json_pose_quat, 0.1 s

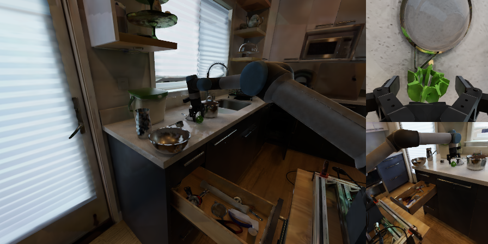R 835 -223 34, -14 -16 -98, -6 -98 17, 80. Camera 255 604 367, 62 -70 -34, -75 -66 1
{"arm": {"position": [0.835, -0.223, 0.034], "rotation": [0.083, 0.994, -0.035, -0.067], "gripper": 0.080}}

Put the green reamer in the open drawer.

{"arm": {"position": [0.835, -0.223, 0.033], "rotation": [0.084, 0.994, -0.035, -0.066]}}
